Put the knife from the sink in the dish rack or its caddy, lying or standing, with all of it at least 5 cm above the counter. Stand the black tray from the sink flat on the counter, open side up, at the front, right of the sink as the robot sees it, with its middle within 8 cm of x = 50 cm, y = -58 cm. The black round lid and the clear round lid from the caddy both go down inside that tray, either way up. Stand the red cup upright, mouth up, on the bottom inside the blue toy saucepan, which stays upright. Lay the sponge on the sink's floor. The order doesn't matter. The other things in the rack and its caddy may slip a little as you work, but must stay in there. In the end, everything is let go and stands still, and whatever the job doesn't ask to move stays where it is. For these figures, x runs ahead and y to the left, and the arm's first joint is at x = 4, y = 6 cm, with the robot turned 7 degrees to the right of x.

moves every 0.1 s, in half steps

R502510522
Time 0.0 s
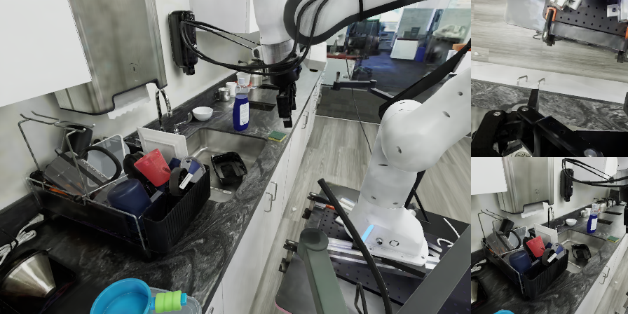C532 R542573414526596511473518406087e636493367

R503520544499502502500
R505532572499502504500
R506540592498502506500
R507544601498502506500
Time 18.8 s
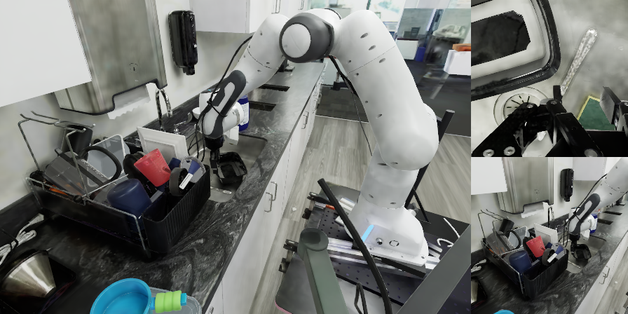C532 R482659477503600502499502400046e550518420

R576476514526468499500
R566474512523470500500
R563476515523470500500
R550476508519476501500
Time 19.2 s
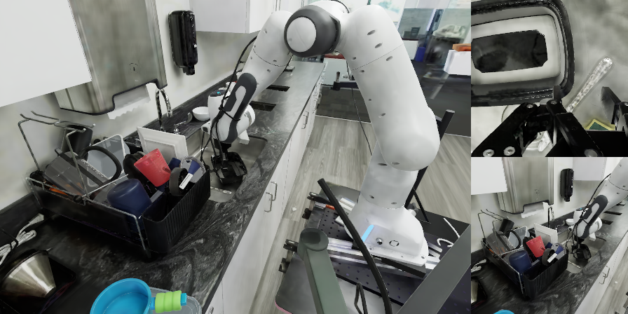C532 R491658481504599512513512402046e552514418

R545478506518480503500
R537476503516482502500
R533478502514484503500
R530478501512484502500
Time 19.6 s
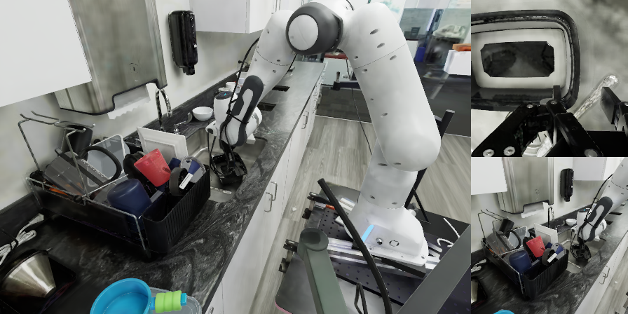C532 R495658482503598518520517404046e553512417

R527478502512486502500
R525478503512486502500
R523478500512486502500
R520478499511488504500
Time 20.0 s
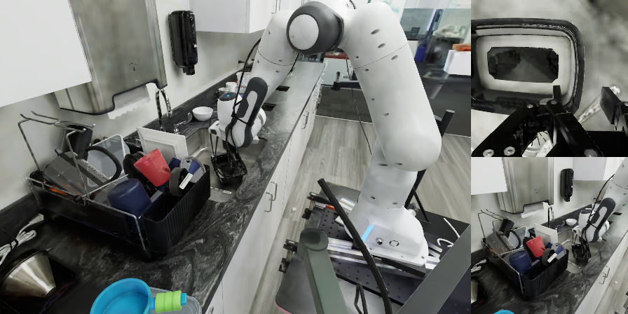C532 R498658484503597522525521406046e553511416

R515478495509492505500
R511478493507494505500
R507478492505496504500
R505476491505496504500
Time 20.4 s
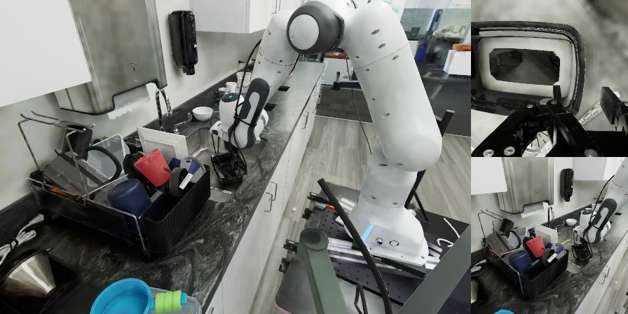C532 R499658484502597523527522406046e553511415

R505478493505496504500
R505478493503496503500
R505480491
R505486493
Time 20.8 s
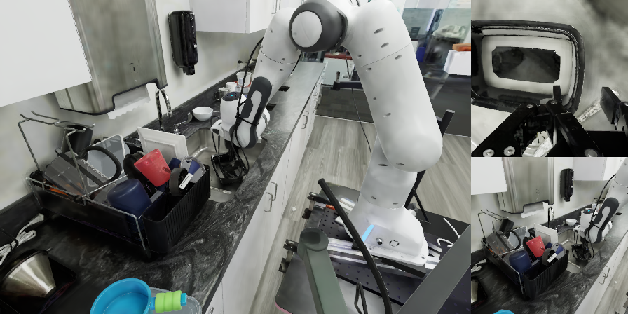C532 R500656484501597525528523407046e554509414

R501492496
hold
hold
R499504504
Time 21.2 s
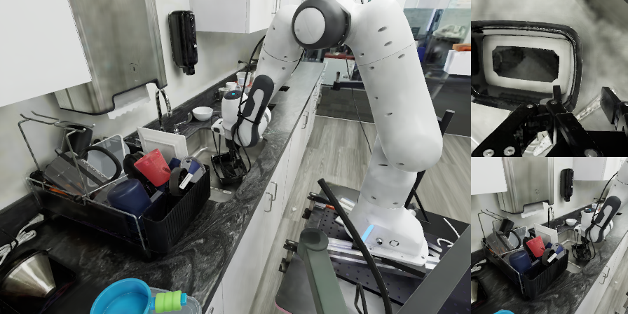C532 R500655483500597525528524407046e555508414

R497504503
R497504503
R497504503
R497504503
R497504503
R497504503
R497504503
R497504503
R497504503
R497504503
R497504503
R499504502
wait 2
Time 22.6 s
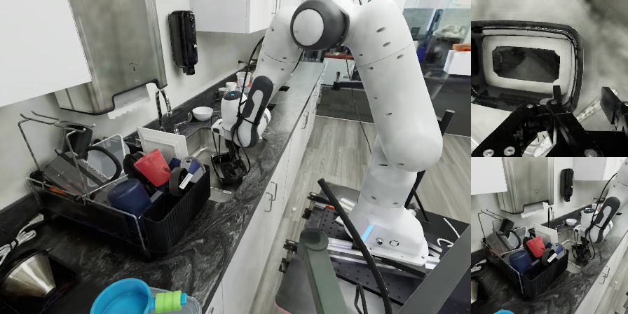C532 R500655483500597525528524407046e555509414

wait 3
R499524497
R499550497
R497574501
R496586505
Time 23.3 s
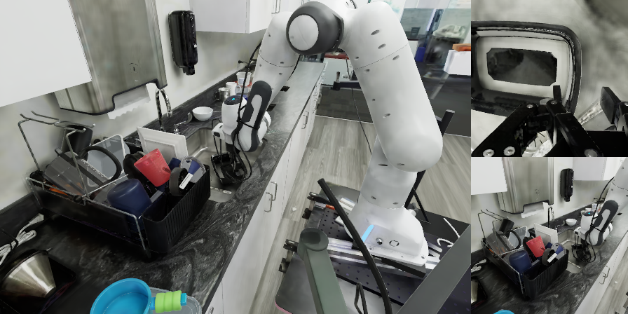C532 R500661483501597525528524407046e552512415

R493578506
R492566510
R491552514
R492542514
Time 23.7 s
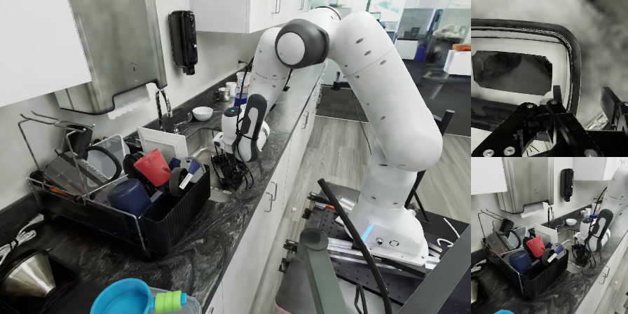C532 R500671484501597525529524407046e547519418

R493534512
R493526508
R493522506
R493520506
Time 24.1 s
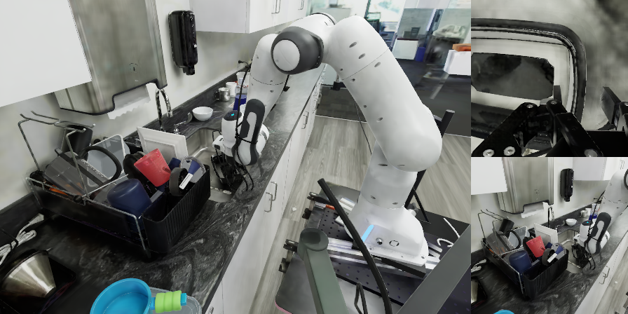C532 R500675485501597525529524407046e545523420

R493520506
R496522505
R496520505
R495514502
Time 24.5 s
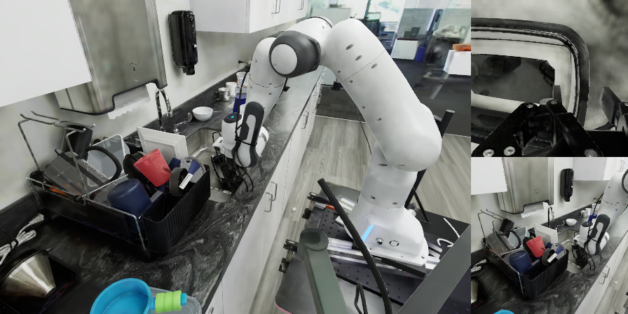C532 R500677486501597525529524407046e545525421

R495510502
R494504500
R496502500
R496502499
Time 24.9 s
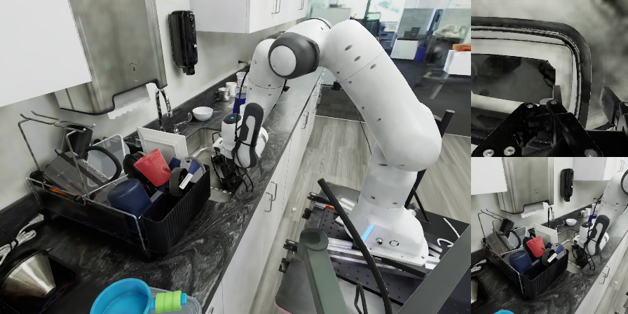C532 R500678486501597526529524407046e544525421

hold
hold
hold
hold
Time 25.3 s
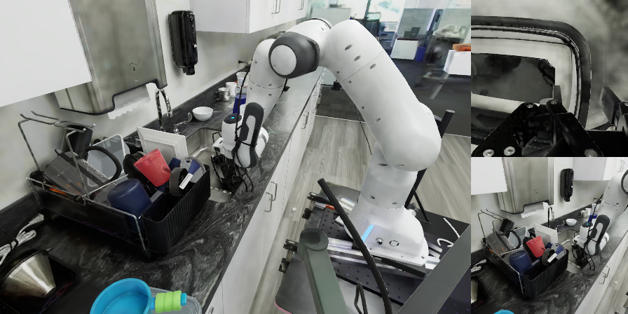C532 R500678486500597525528524407046e545525422

hold
hold
hold
R500500500500500500460
R500500500500500500460
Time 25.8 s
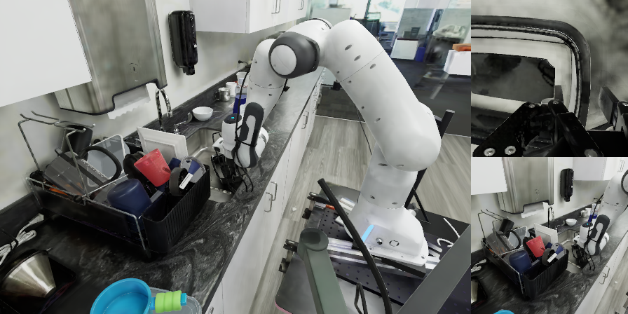C532 R500678486500597525528524407038e545525422

R500500500500500500460
R500500500500500500467
R500500500500500500476
R500500500500500500486
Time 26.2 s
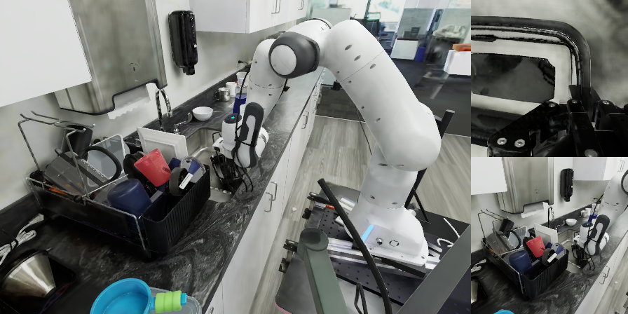C532 R499678486500597525528524407013e545525422

R503500499500500500487
R503500499500500500487
R503500499500500500487
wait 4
R503462499
R503422499
R503374497
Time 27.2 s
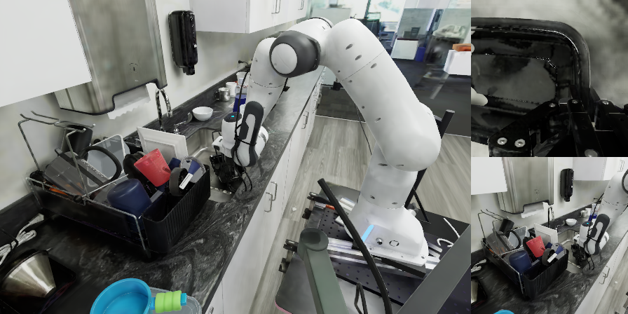C532 R498677487499597525527525407012e545525422

R508334495
R516360491
R523350485
R526346482
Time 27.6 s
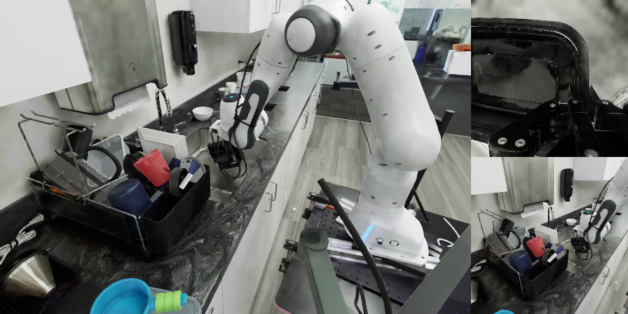C532 R496658488498597526527525407012e553513418

R542348486498506495490
R556350489500512496490
R570380490500528496490
R577412489500540496490
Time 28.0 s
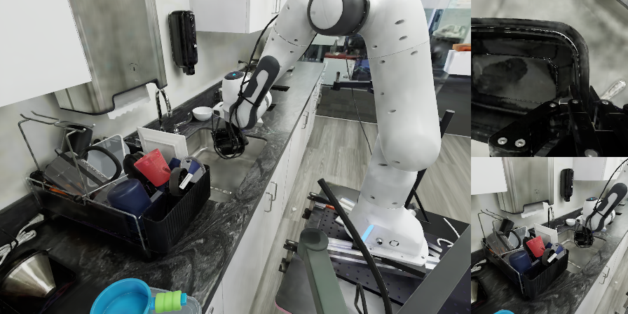C532 R501638489500597525520524405011e564501412

R581442488500552496490
R581458490500558496490
R582468499501560496490
R583470506501560496490
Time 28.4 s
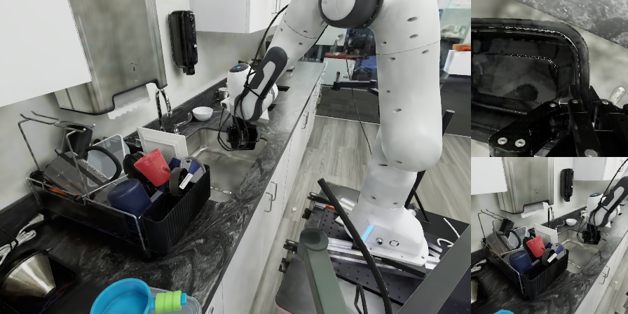C532 R511634489507597523495523403011e569498409

R582470516501562496490
R581470524501562496490
R577470540503546497490
R572472553503530499490
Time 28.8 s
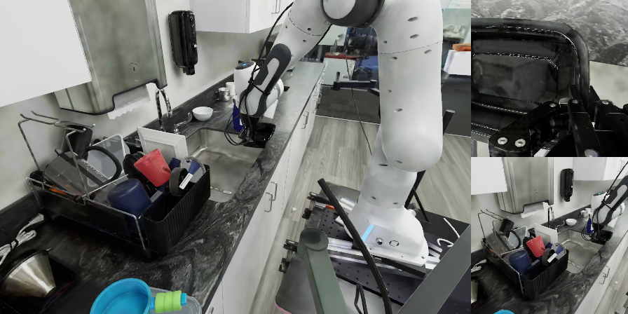C532 R522633494513597521472524407011e571497410

R567474562501520498490
R560476574501514498490
R552478582501508498490
R547482590
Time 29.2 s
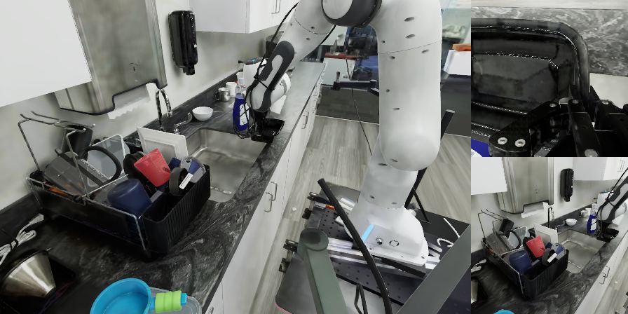C532 R530631503514597521466524409011e573497412

R543488595
R542494599
R540496598
R537498600
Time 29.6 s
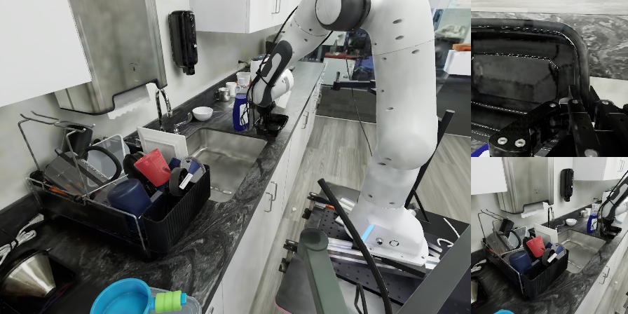C532 R538631518514597521466525409011e572500418

R535498599
R533498598
R533498598
R533496598
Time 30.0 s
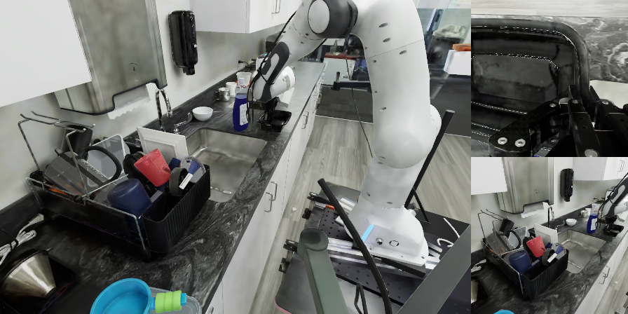C532 R544631531514597522466525410011e571504425

R531496593
R520496572
R512512554
R506526536
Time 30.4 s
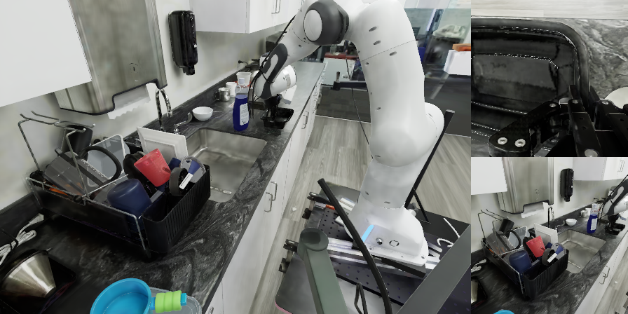C532 R548632541515597522466526410011e571509431

R503532527
R504532523
R500520522
R500514517
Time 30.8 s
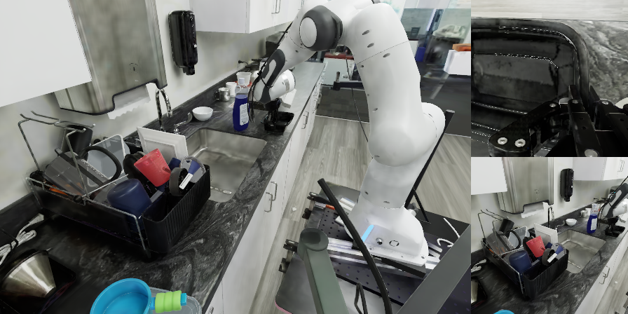C532 R550638542516597520466524409011e569512434

R498508512
R496508509
R497512503
R497516501
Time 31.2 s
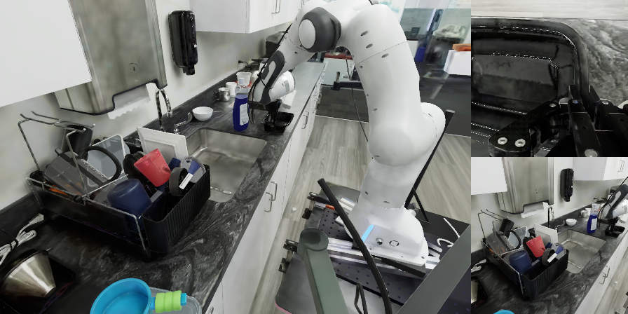C532 R550639543516597520466525409011e569513435

R498520499
R499518497
R500514496
R500512496
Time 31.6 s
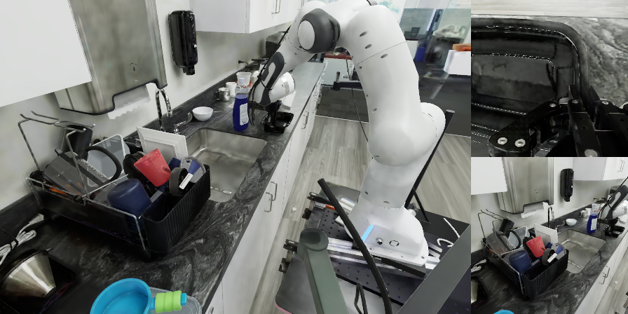C532 R549640543516596521466525409012e569514435

R500512496
R500510496
R500510496
R501510496
R501510496
R501508496
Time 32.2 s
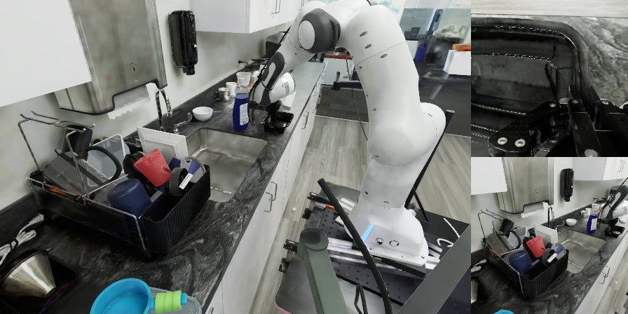C532 R549640543515597521466525409012e569514436

R501508496
R501508496498502499532
R501508496498502499532
R501508496498502499531
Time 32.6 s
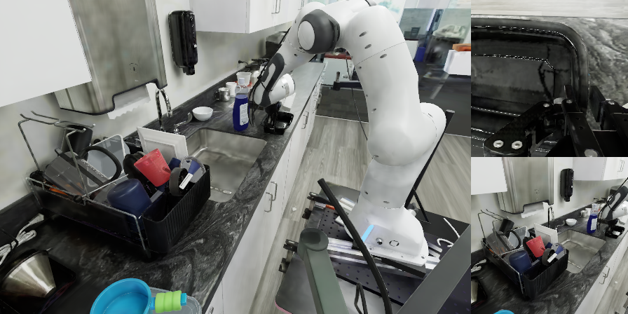C532 R549642543515597520466524409026e569514436

R500498500500502500522
R498486506502502501513
R497480507
R498482506
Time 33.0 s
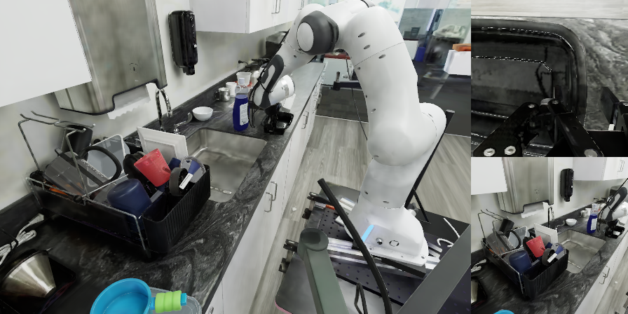C532 R549643542516597520466524409043e569515437

R499484502
R503488499
R503492497
R504496495
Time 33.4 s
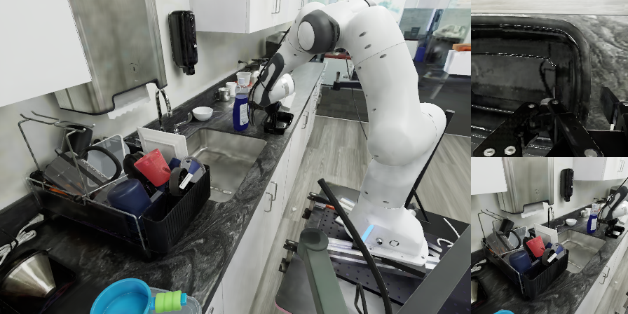C532 R549641544515597521465525410043e569514436

R504500495
R505502493
R504478491
R502452490
R487416467499498502540
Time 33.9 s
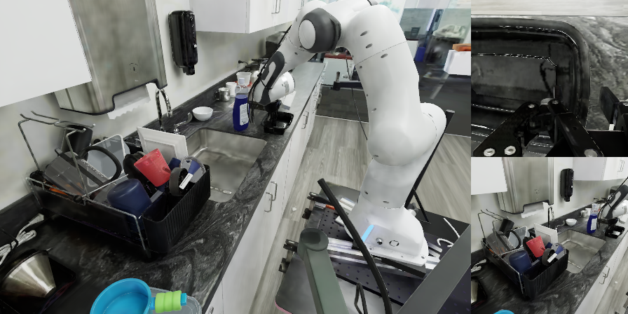C532 R549640543515597520465524410043e569514436

R473388443499496502540
R458382407499494504540
R449386380500494506532
R445396364499492508523
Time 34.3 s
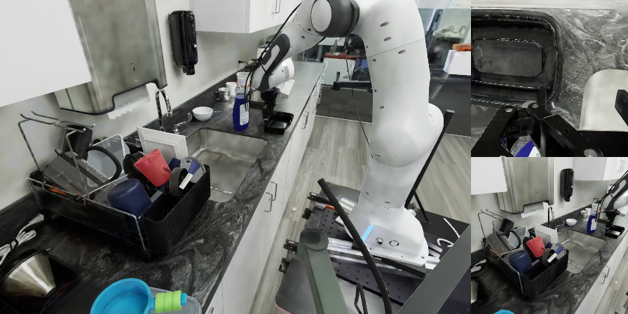C532 R541622533511597520466523409078e575502425

R449404359499492508514
R451406359501492509505
R451406364501494509500
R451406364500494511500
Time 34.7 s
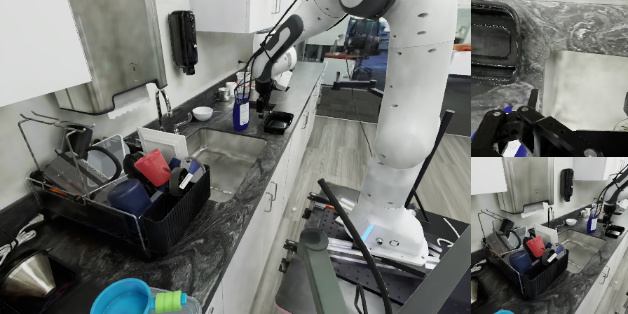C532 R532608515506598520468521408088e583492411

R448406365500492511500
R455418380501492509500
R461430395502494507500
R466442408502496505500
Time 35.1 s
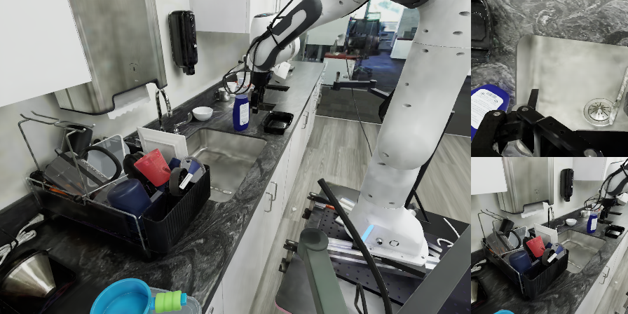C532 R524596497500598519470518407088e594487400

R480464439
R477470442503496503500
R474472439503496503500
R465470429502496505500
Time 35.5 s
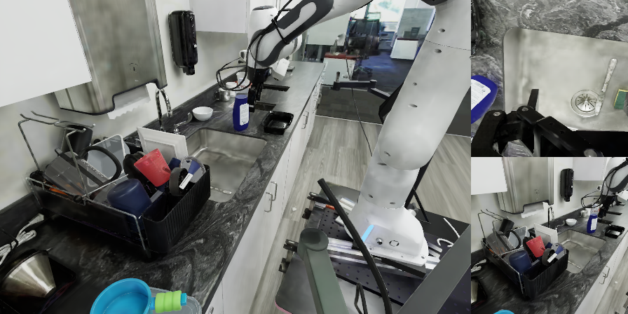C532 R519591488497598519471518406088e599486395

R460470419502496505500
R458472413502496505500
R459474412502496505500
R459480412502496505500
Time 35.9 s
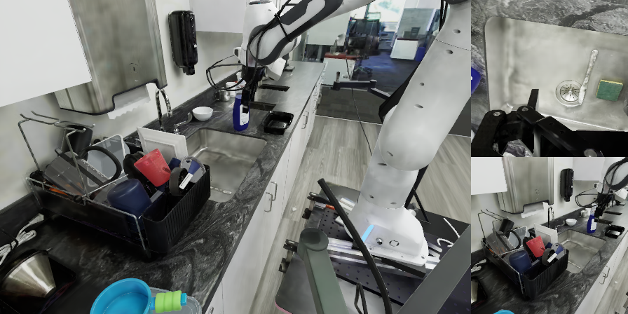C532 R513588475493598519472517405088e604485390

R458486413503496508500
R460490414502496507500
R458494413502496507500
R453496414503496508500
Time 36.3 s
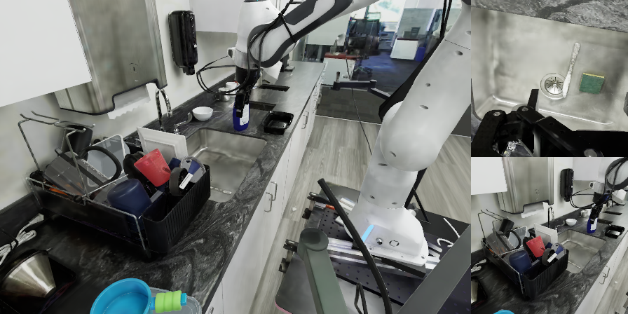C532 R507586462491598519474516405088e607485387

R451498415503498510500
R447498414502498511500
R446498416502496511500
R445498415502496511500
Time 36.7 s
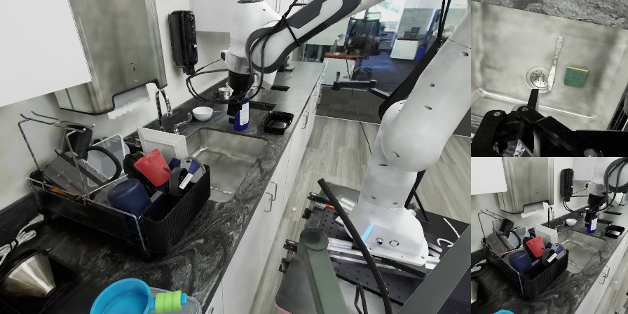C532 R500587448489597520475517405088e609485384

R445498415499496513500
R443498412499496513500
R443498412499498513500
R442498412499498513500
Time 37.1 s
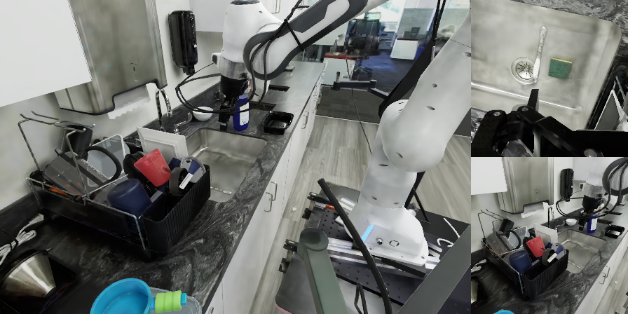C532 R494587435485597520477516404088e609485383

R442498412499498513500
R442498412499496515500
R442498412497496514500
R440500411498496512500
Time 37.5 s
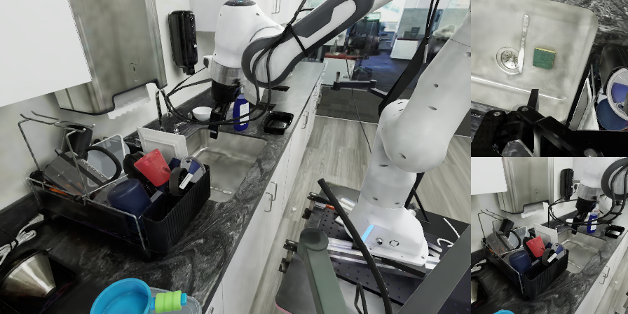C532 R488586424481596520478516404088e609485381

R440500411498496512500
R436502409498496512500
R434504409498496512500
R431506410496496511500
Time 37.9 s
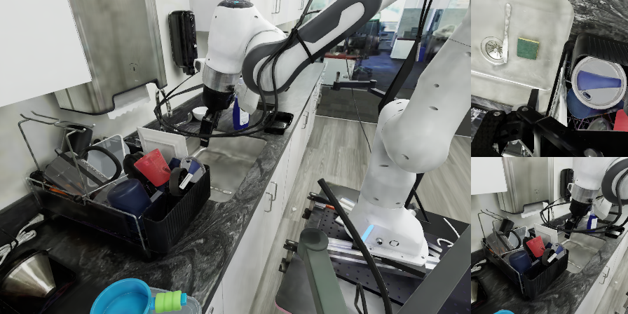C532 R481586409476595520479515403088e608485380

R429504411496496509500
R426504412496496509500
R423502411496496509500
R422514417498496510500
